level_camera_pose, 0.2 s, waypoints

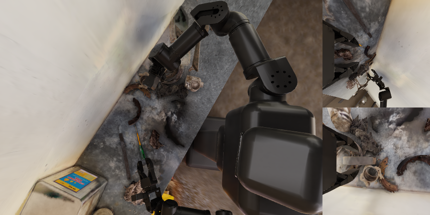R -32 973 357, -4 100 0, -87 -4 50, 65. L -110 933 -166, -30 26 92, 72 -57 40, 56. Camera 1087, 0 99 16, 100 0 0
R492743339496600500413496550065 L473733209470526592572443540056

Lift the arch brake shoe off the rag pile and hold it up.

R493743341496600501413496550066 L473733209470527592572443540057
